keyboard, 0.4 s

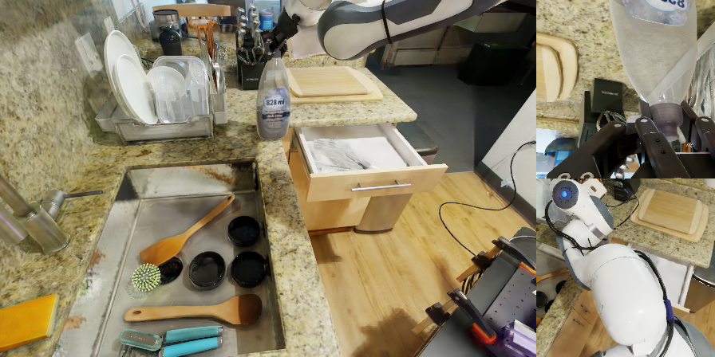R 24 240 759, -31 75 59, -89 -1 -46, 30. Camera 504, 1 68 73, 100 -2 0

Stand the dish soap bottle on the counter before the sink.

> r10 w1 x30
